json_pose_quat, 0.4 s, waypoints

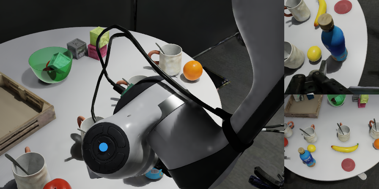R 477 107 194, 17 -64 -75, -98 -2 -21, 88. Camera 195 574 817, 43 -64 -64, -83 -55 0
{"arm": {"position": [0.477, 0.107, 0.194], "rotation": [0.168, 0.640, -0.681, 0.314], "gripper": 0.088}}

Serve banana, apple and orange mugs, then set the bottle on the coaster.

{"arm": {"position": [0.505, 0.096, 0.153], "rotation": [0.293, 0.703, -0.499, 0.412]}}
